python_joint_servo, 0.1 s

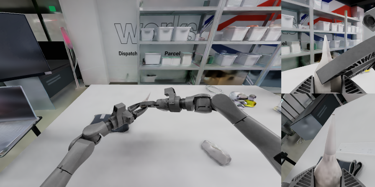R joints -52 -45 -18 -110 95 -50 -5, 428 2 234, 47 79 -38, 49 -60 -64, 43. L joints 79 23 9 -109 -21 5 -33, 426 8 226, 67 -74 0, -74 -67 -1, 45. Base. Camera -119 25 639, 86 0 -50, 0 -100 0
right.servo_j([-0.906, -0.794, -0.318, -1.915, 1.665, -0.876, -0.079])
right.gripper.move(0.043)
left.servo_j([1.380, 0.409, 0.155, -1.905, -0.368, 0.091, -0.568])
left.gripper.move(0.045)
base.move(0.000, 0.000, 0.000)

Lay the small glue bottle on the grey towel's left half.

right.gripper.move(0.055)
left.servo_j([1.379, 0.409, 0.155, -1.905, -0.369, 0.091, -0.573])
left.gripper.move(0.040)
